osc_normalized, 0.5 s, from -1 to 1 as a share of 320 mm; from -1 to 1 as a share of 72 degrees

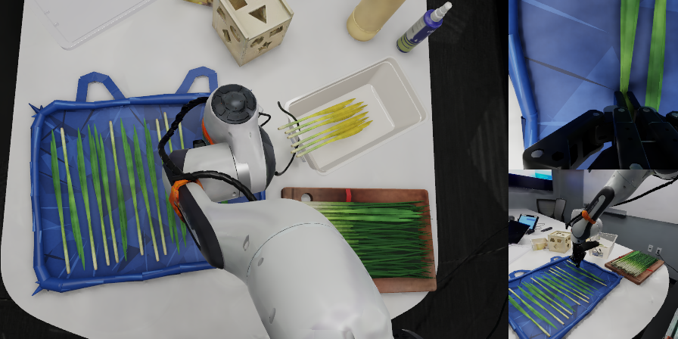R 624 155 25, 1 1 -100, -10 99 1, 6. Camera 435 198 853, 17 -15 -97, -1 -99 15

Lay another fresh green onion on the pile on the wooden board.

[-0.156, -0.248, 0.272, -0.002, 0.005, 0.329, 1.00]
